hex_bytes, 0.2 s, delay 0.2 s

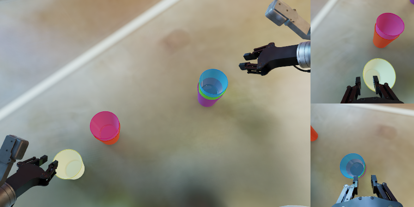R 230 691 393, -66 70 27, 48 12 87, 26. L -270 793 158, 37 70 61, 90 -12 -41, 26. Camera 905, 0 93 37, 100 0 0

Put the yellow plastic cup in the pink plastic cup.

8008008008008008009E47EB7E9861800800800A09
